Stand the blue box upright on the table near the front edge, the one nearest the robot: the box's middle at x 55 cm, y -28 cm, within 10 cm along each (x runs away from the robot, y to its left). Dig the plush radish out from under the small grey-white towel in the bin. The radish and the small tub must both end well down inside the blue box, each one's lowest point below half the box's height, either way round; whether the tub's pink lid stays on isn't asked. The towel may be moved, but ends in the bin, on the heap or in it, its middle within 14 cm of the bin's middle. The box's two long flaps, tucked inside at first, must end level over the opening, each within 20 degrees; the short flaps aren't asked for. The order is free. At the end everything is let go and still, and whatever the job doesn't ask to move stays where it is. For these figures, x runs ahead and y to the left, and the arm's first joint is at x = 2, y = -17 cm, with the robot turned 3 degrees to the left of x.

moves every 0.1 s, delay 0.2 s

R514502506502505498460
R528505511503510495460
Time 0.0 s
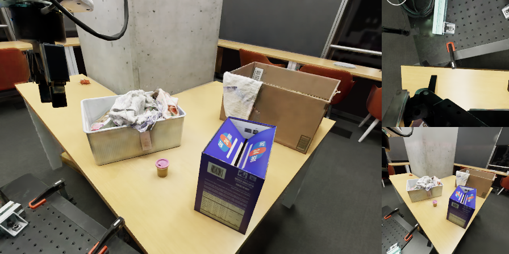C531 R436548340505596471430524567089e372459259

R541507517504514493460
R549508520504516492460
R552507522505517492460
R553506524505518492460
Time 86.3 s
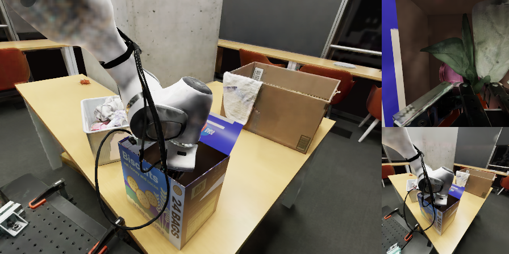C531 R488621358479598507566509575017e430476305

hold
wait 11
R499499500500500500520
R499499500500500500520
R499499500500500500520
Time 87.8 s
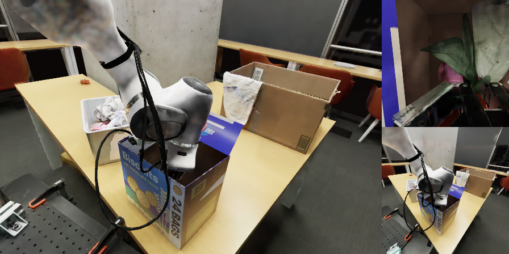C531 R488621357480598506566509575017e430476305

R499499500500500500512
hold
hold
hold
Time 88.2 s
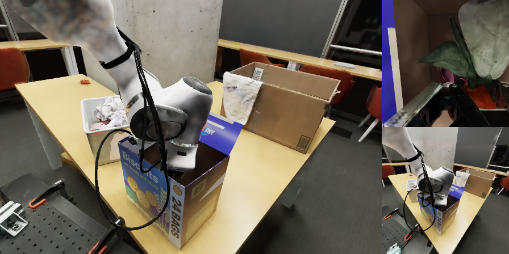C531 R488621357479598506566509575037e430476305

hold
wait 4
R499478499
R499456499
R500437498
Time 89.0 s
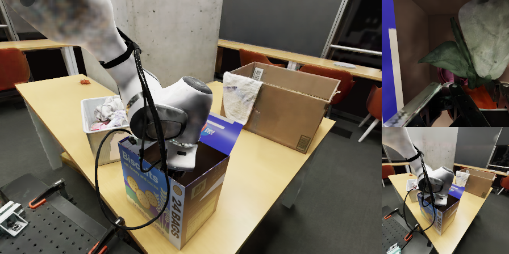C531 R488621358479598506566509575037e429475304

R500426498
R500424496
R500426495
R501431494498502498500
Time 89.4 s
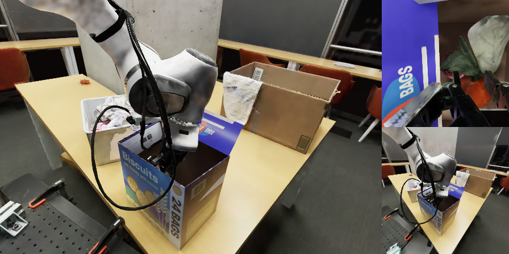C531 R487604358478597508565509576037e422469299

R503435494497502498500
R505454495497496498464
R508472497497490498464
R510488498498482499466
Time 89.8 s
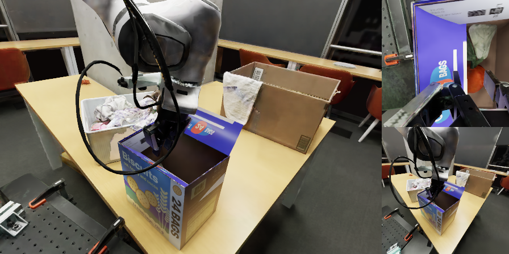C531 R485582358478597509565508576036e412462292

R512497499499477500476
R515499500499474500486
R517500501499473500495
R519501503499472500500
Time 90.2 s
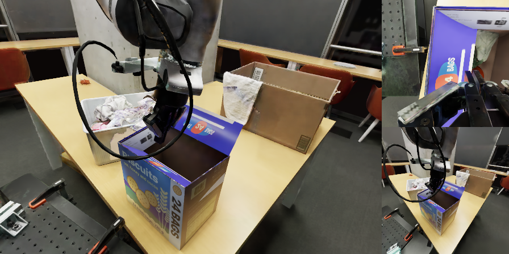C531 R484575357476597506551507586003e410461291

R520502504499472500500
R521503506499471500500
R521504506499471500500
R521504506499472500500
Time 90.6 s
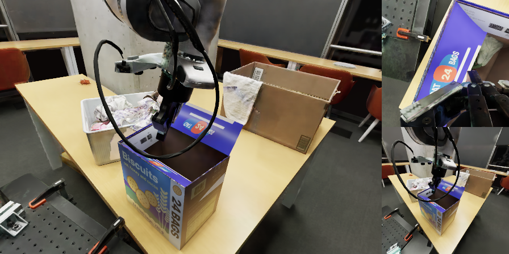C531 R485573357474597501525506597000e412462292

R521505505499472500500
R522505505499472500500
R522505505500472500500
R522505505500472500500
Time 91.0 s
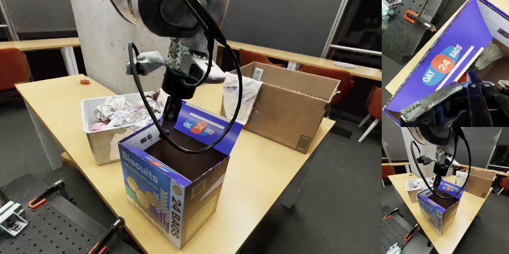C531 R487572357474596495497504600000e414464294

R522506505500471500500
R522507504499471500500
R522508504499472500500
R521509504500472500500
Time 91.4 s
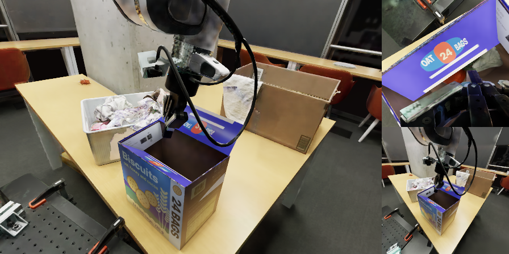C531 R489572358475596489468502595000e416465296

R520509504500472500500
R519510503500472500500
R518511503500472500500
R517517502500476500500
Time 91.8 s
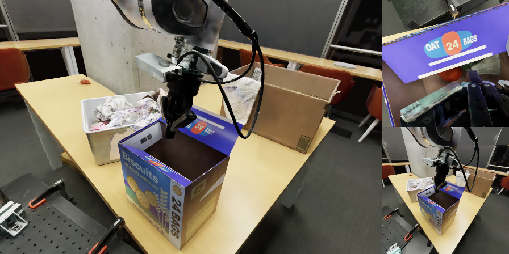C531 R490573359478596484442500582000e418466298

R517522502500480500500
R516535501500487499500
R516546501500493498500
R515553500500496497500
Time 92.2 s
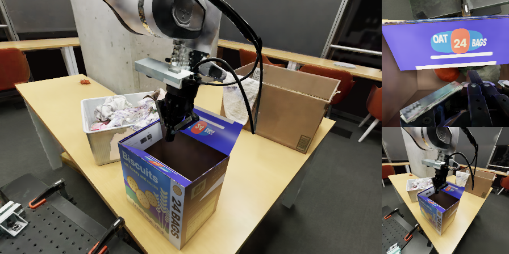C531 R490576358479596479425498566000e419467299

R514547500500498497500
R513542500500498497500
R513536501501499496500
R513532501501499496500
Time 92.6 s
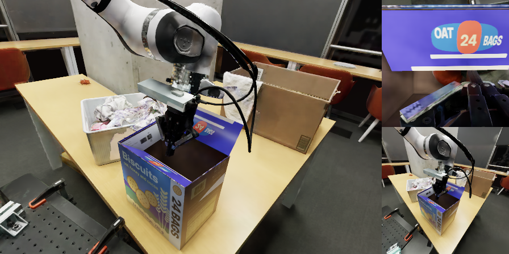C531 R491588357479595478423498564000e423470302

R512529501501499496500
R512526501501499496500
R513523501501499496500
R513521501501499496500
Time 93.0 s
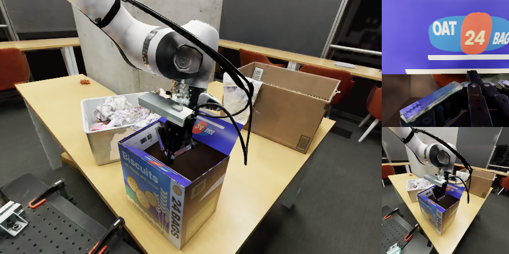C531 R490595357479595478423498563000e425472303

R513520501500500496500
R512520501500500496500
R512520501500500496500
R513518502501500496500
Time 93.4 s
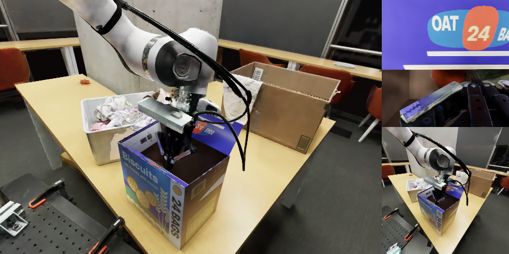C531 R490599357479595478422498563000e426473304

R513515502501500496500
R513512502501500496500
R513510502500500496500
R513510502500500496500
